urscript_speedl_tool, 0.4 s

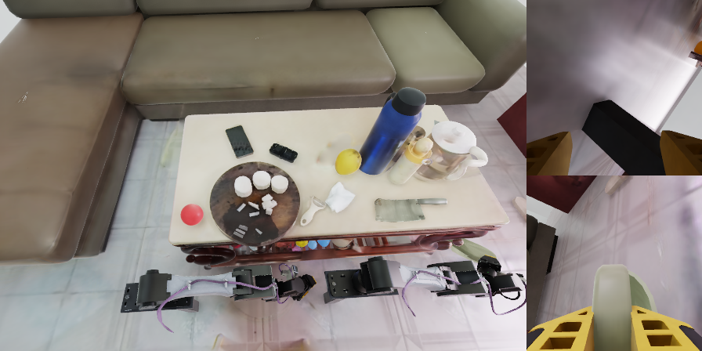R 940 1078 244, 68 39 62, 11 78 -61, 16. L 204 1219 166, 78 61 16, 49 -74 46, 55. Camera 1290, 0 85 53, 100 0 0

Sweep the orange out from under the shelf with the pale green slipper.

speedl(in_tool([0.000, 0.001, -0.001, 0.00, 0.00, 0.00]), a=5) # right
rq_move(255) # right
speedl(in_tool([0.000, 0.000, 0.000, 0.00, 0.00, 0.00]), a=5) # left
rq_move(103) # left
